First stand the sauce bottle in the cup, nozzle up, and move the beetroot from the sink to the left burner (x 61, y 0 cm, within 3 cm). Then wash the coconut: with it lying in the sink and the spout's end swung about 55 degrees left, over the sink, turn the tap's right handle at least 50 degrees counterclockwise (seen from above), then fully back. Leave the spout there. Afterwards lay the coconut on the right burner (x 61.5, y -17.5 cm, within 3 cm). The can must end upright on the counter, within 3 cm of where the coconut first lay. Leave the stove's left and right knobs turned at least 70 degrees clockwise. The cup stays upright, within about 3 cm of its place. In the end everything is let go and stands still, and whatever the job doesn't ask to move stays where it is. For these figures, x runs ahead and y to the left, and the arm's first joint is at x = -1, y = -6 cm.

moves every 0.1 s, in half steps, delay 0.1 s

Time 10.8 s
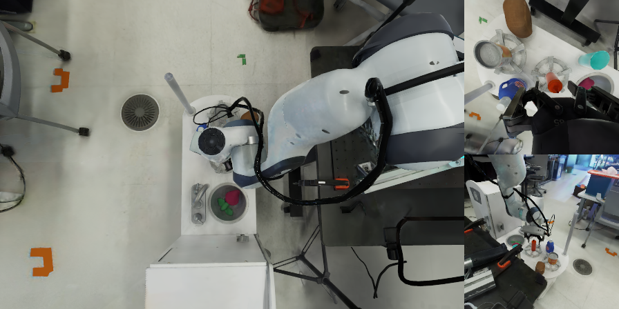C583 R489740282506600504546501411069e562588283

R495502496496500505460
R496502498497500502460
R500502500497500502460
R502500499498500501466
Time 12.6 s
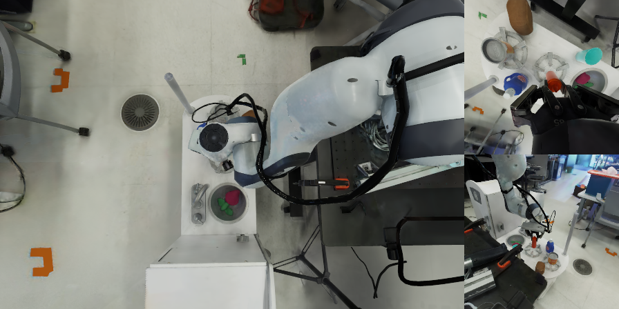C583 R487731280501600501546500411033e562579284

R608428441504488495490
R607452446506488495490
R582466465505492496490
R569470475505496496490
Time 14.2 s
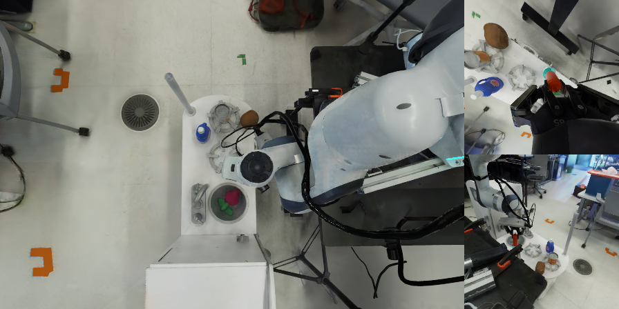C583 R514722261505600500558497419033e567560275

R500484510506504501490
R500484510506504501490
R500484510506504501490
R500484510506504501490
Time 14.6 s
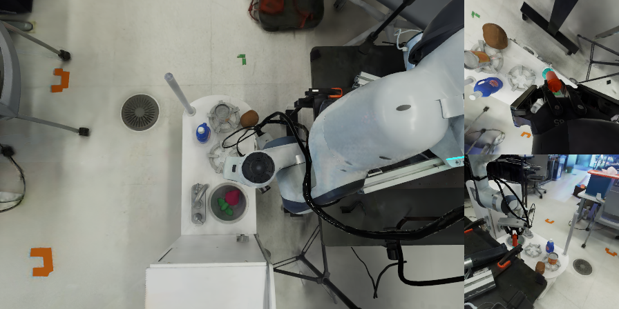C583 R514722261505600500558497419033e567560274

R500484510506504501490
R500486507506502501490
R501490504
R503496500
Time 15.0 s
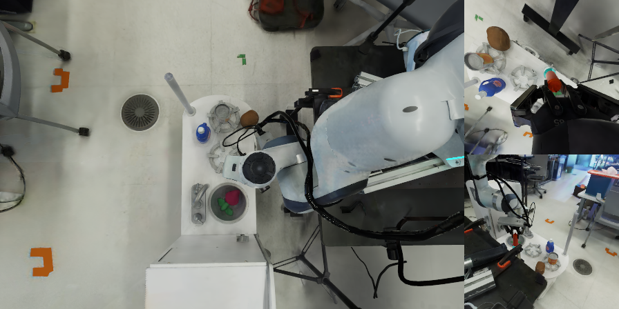C583 R514721262504600502557500418033e567559274

hold
hold
R500504503
hold
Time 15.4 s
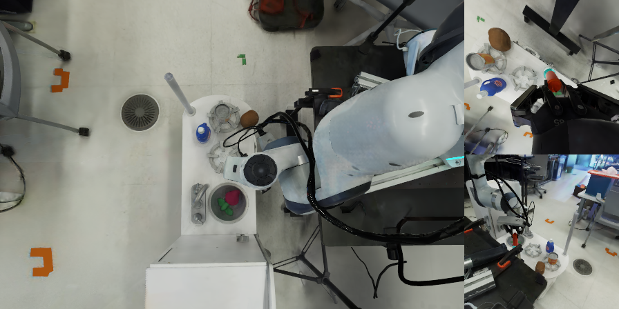C583 R514720262504600503557500418033e568558272

hold
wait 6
R496502498
R496502498
hold
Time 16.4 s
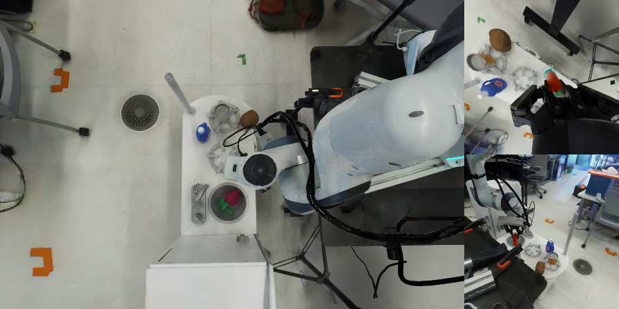C583 R515720262504600503557500418033e568558273

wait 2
R502504499
R497508500
R493512498
R490524497
R490536497
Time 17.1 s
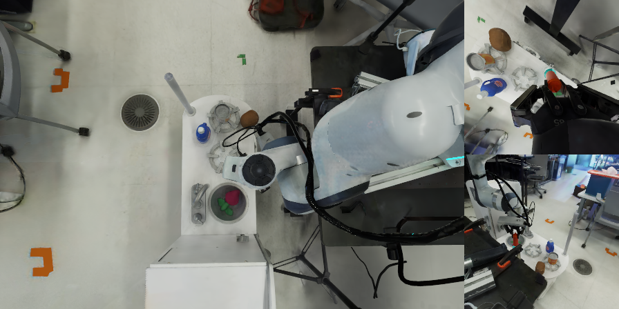C583 R514721262504600504557500418033e567559272

R492552499
R493562498
R492568496
R490566497
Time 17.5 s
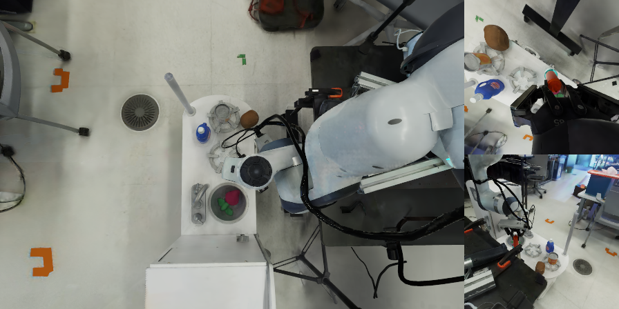C583 R514727262505600504557500418033e566564272

R488552497
R488544497
R486536495
R488530497
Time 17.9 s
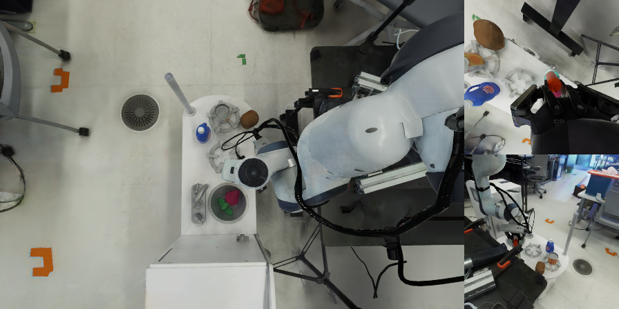C583 R514735262506600504557500418033e564571272

R488528497
R490524497
R490522497
R490522497
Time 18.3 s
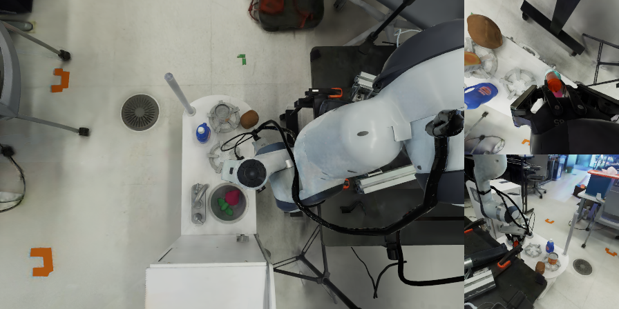C583 R513738262506600504557500418033e564575272

R490516497
R493514498
R493510498
R493508498498500504530
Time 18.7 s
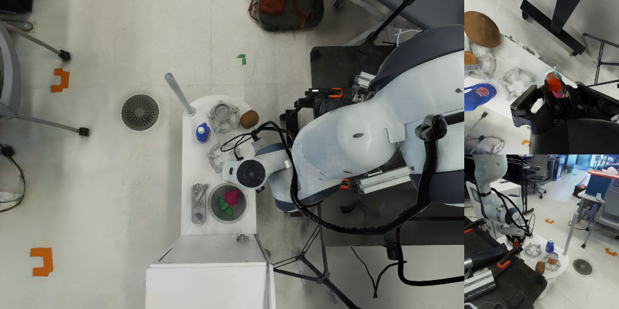C583 R513740262506600504557500418033e564577272

R493504498498500504530
R493504498498500504530
R494502499498500504521
R494502499498500504512
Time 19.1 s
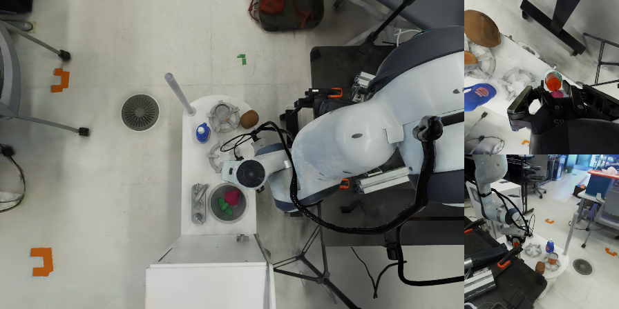C583 R513741262506600504557500418056e564577272

R496502498
R497502500
hold
hold
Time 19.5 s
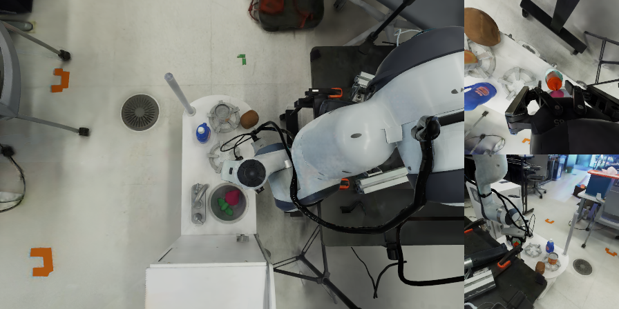C583 R512741262505600503557500418062e563578272

hold
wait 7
R502482499
R500464497
R486450478500496503510
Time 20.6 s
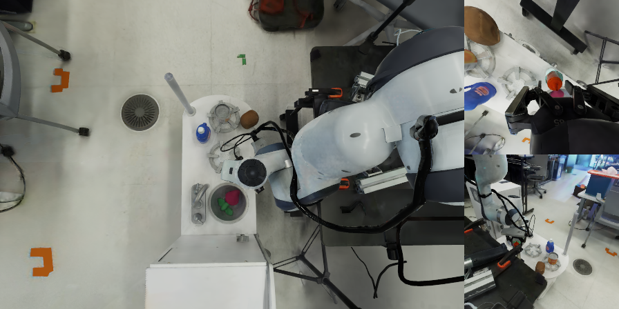C583 R512741261504600503557500418062e563578272

R476436458498492504510
R470466445499488506508
R470502440499486506500
R472538441502484506500
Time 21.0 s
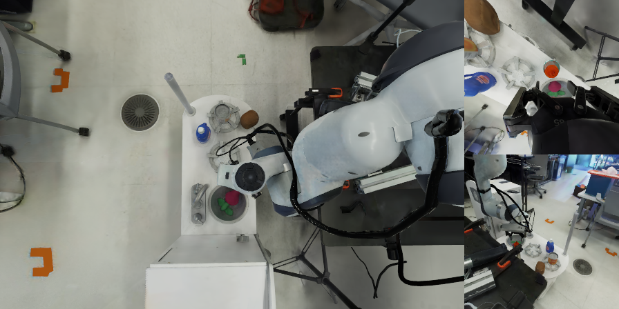C583 R507736256501600501560500420072e564575271

R475548454502488503500
R471562455502488506500
R469564459502488506500
R465562461502488506500
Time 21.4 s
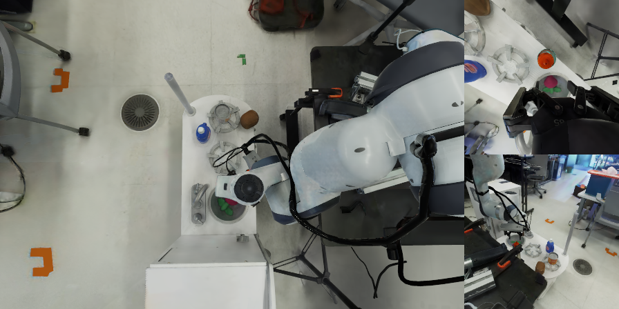C583 R505740248499600500564500423073e564580268

R467556463502490506500
R469548466502492506500
R474538472502492503500
R477532477502494503500
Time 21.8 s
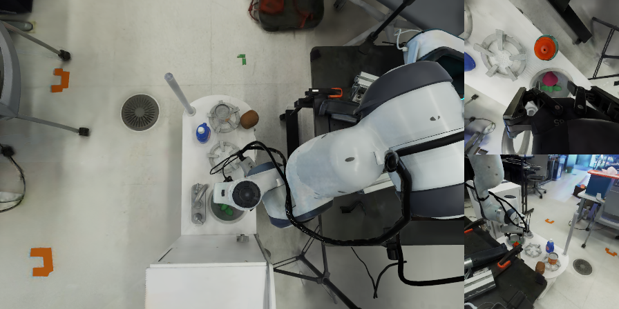C583 R501747244496600498567501426073e564589266

R481528479502494503500
R484526482504494502500
R487524482504494502500
R488524481504494502500
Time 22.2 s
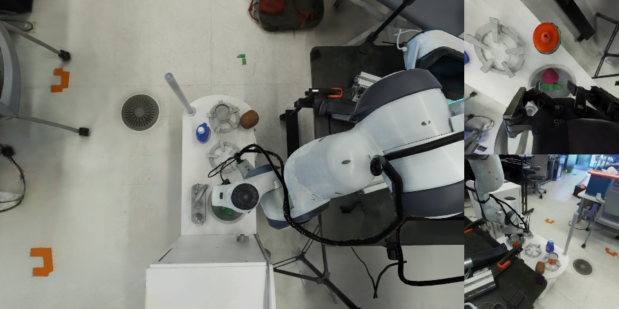C583 R499749242494600497568502427073e565593266

R489522483503494500500
R492518486504496499500
R494514489
R497512492504496499500
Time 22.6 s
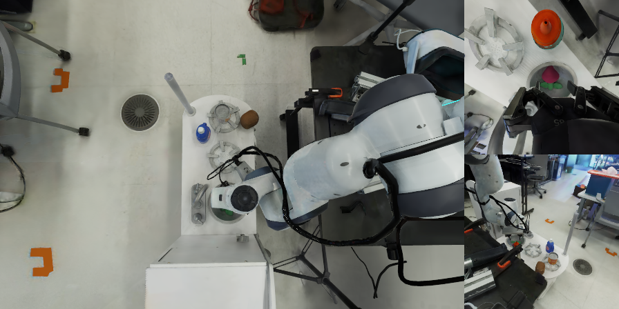C583 R498751240493600497569503428073e565596266

R500510493506496498500
R500508493506498498500
R501506494
R499504498
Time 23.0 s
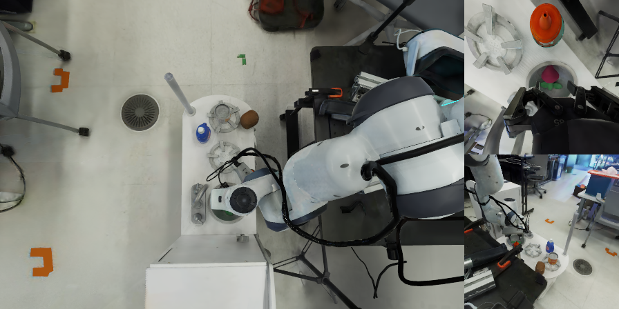C583 R498752239494600497570503429073e566597265

R498504504
R498502507
R499500506
hold
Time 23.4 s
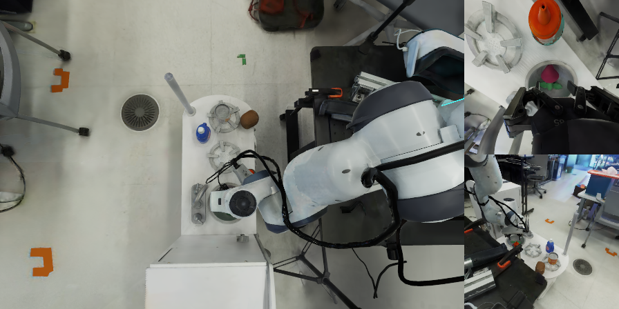C583 R498753239494600499571504429073e566598264

hold
hold
hold
R500510500
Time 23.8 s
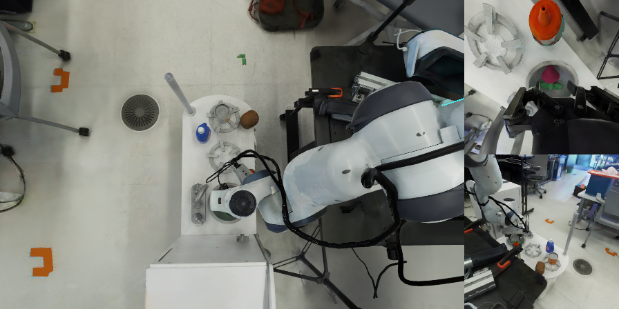C583 R497753239494600499570504429073e566598264

R500524500
R497546500
R496560501
R494556499
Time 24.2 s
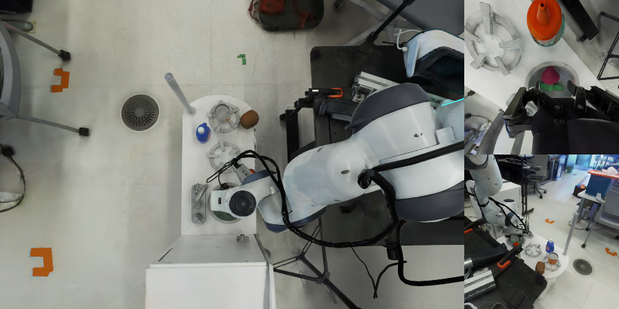C583 R498755239494600500570504428073e567601264

R492554496
R489548496
R488542497
R489536496
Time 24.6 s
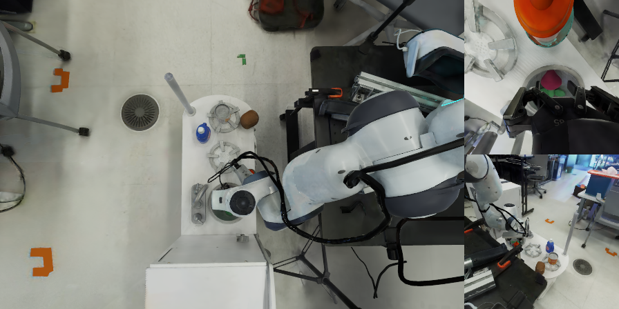C583 R498762240494600500570504428073e569609264

R489530496
R491526494
R491524494
R494524495
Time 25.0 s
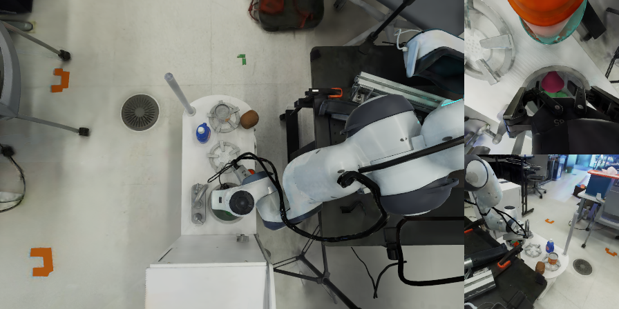C583 R497766240494600501570505428073e570614265

R494524495497502500500
R495522496
R494516495
R495510494
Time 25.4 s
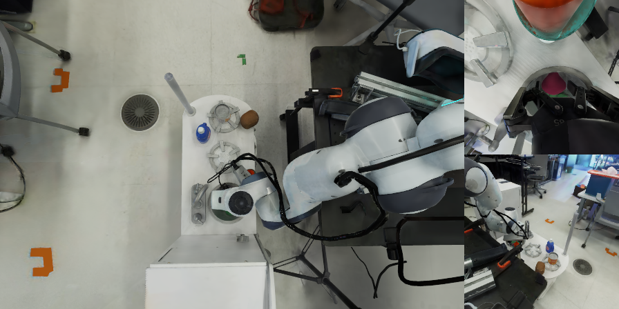C583 R497769240494600501569505428073e572618265

R496506495
R496504495
R498504497
hold
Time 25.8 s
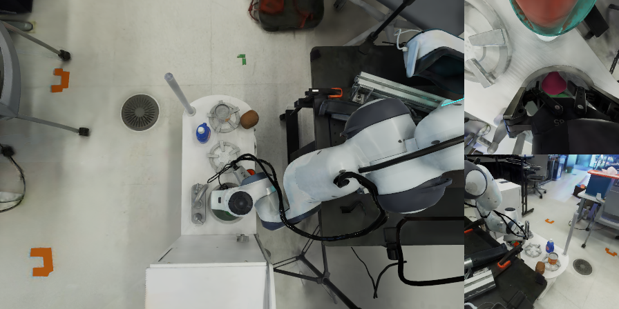C583 R497770239494600500569504427073e573619265

R500502500498498501460
R501502502500498500460
R501502502500498500460
R501502502500498500460
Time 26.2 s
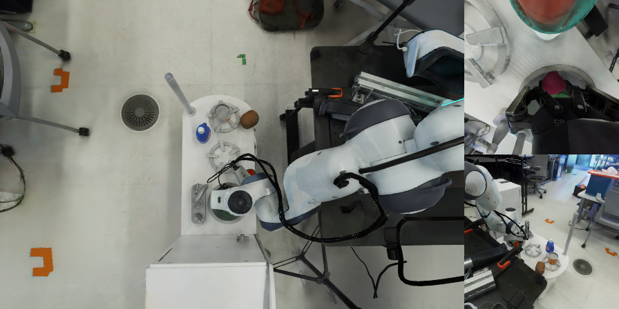C583 R496770239494600499569504427056e573620265

R504504505500498500460
R504504505500500500460
R504504502500500500460
R504502502
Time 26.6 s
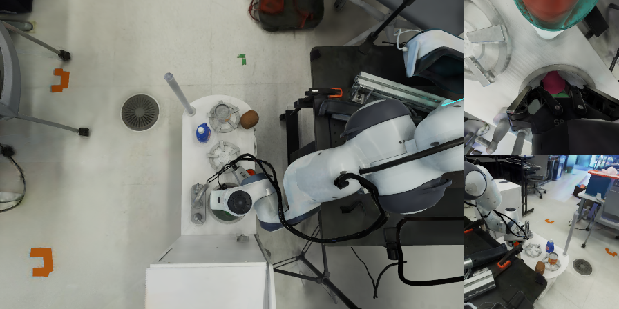C583 R496770239494600499569504428053e573620265

R504502502
R504502502
R504502502
R504502502
R504502502
R504502502
R504502502
R504502502
R504502502
R504502502
R504502502
R504488502
R504472502
R508430507
R508390511
R503358533
R501338557
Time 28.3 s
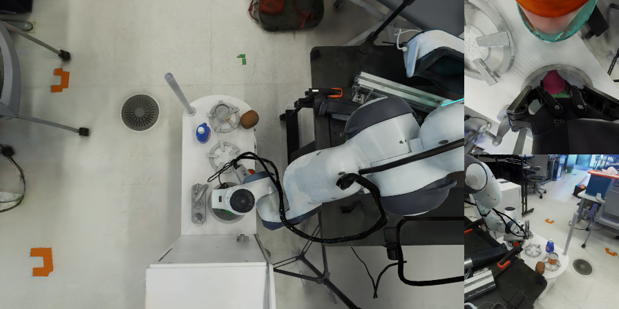C583 R496766240492600499569505428053e570613264

R506366551
R510390563
R512412566
R509424571498496497490
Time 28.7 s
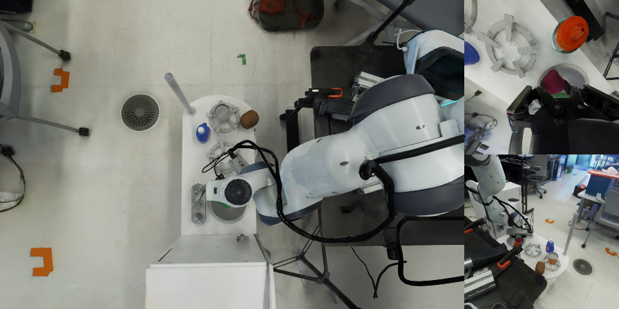C583 R494751249493600501569505428053e565596267

R501438580
R493446583497496500490
R490454583496494501490
R488470580496494501490
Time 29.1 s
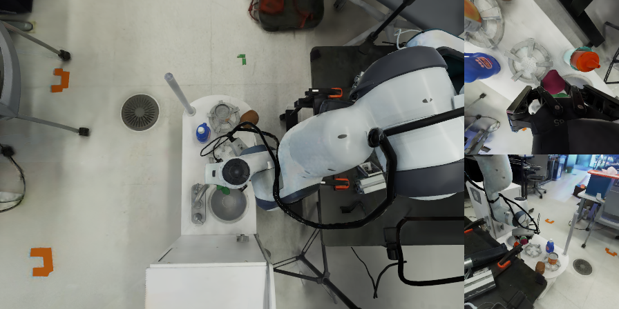C583 R493746263494600502569505428053e563590274

R486484571496494501490
R485490556494496502490
R485494539494496502490
R481502525494496502490
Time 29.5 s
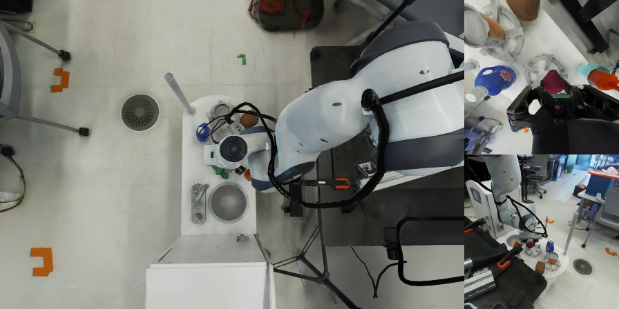C583 R493746277495600502569505428053e562589282

R477506513494496502490
R474508505495496504490
R473508501495496504490
R473506501497496502490
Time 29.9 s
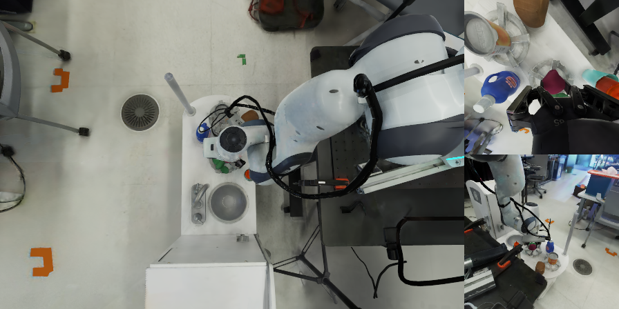C583 R492748282495600501570504429053e562591286

R473502498497496502490
R475504494
R478504491
R480502490
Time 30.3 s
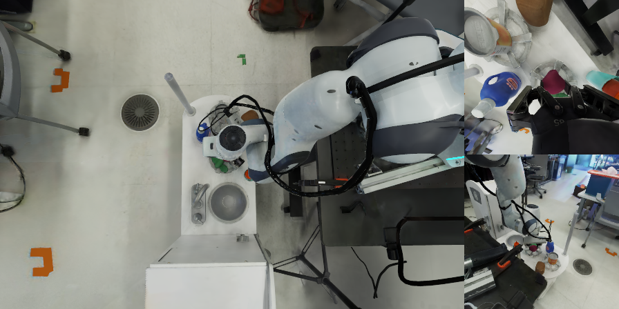C583 R491750283494600501570505429053e562594286

R483500491
R483498491
R486496491494498499522
R486494491494498499522
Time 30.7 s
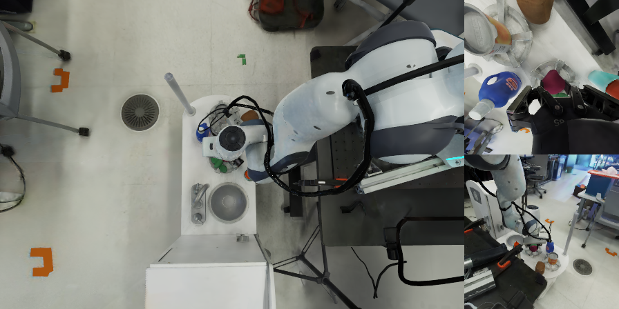C583 R491751283493600501570506429053e563596286

R488494491496498498522
R487492490497496500514
R484490489497496500505
R486490491
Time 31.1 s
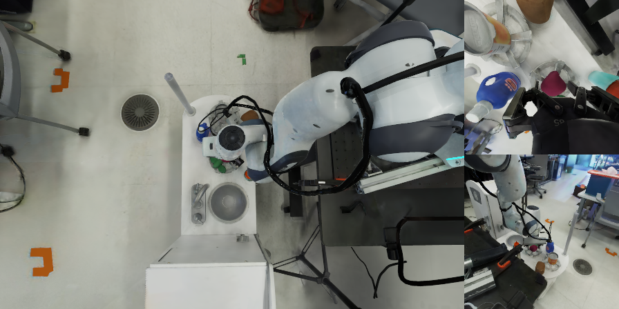C583 R491752283494600500571505430075e563597287

R489492496
R496496501
R500498500
hold
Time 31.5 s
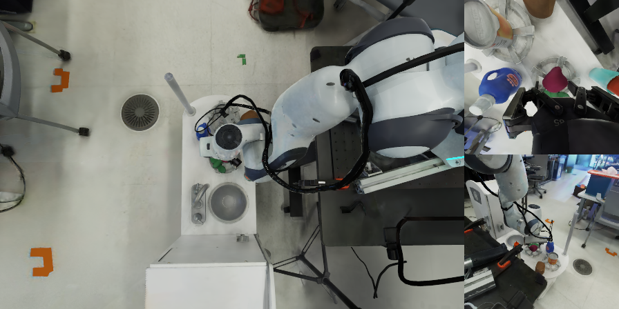C583 R489751282494600499571504430075e563597289

R505500496
R503500498
hold
hold
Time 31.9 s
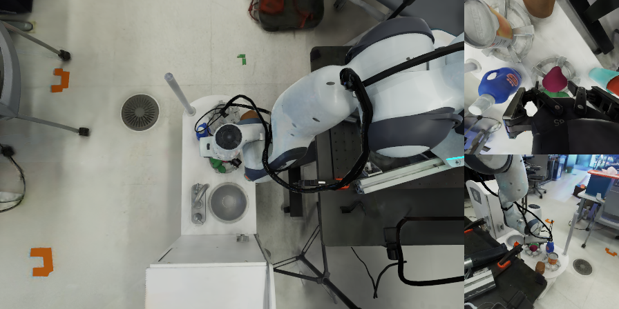C583 R489751282494600499571504430075e563596289

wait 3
R504482499
R504466499
R519436521500504497513
R533408543499508496513
R548412569499512496511
R559424588498514494500
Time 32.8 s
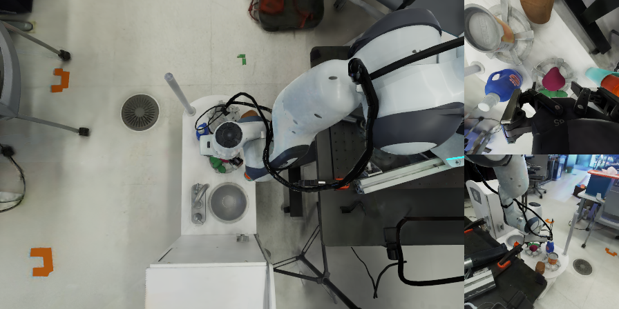C583 R490746284495600499570503428087e562591290

R567442595498516494500
R555462569498512497500
R552468566498510497500
R550472562498510497500
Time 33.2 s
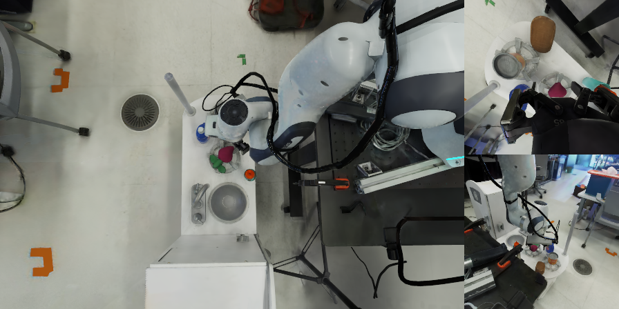C583 R498740297499600499564500423088e563582298

R552470571496510495500
R540472560496508498500
R538470559496506498500
R536472553496506498500
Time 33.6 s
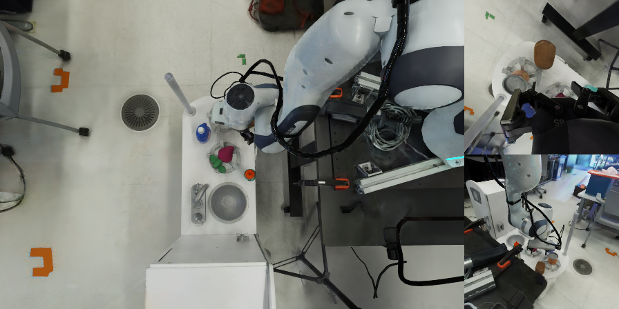C583 R504739306502600498559497419088e564578303

R534472547496506498500
R529474541
R527474535497504500500
R521476527
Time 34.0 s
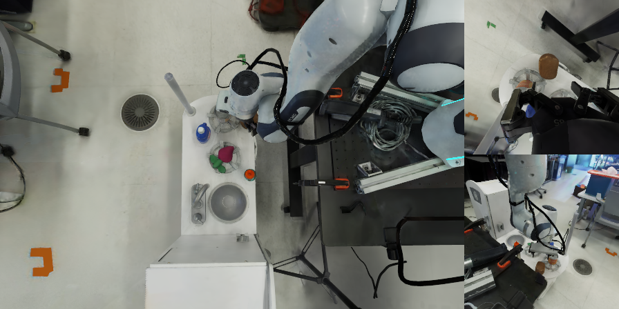C583 R509738313504600498555496417088e565576308

R517478522497502500500
R515478519
R513480520
R513480520497500500500
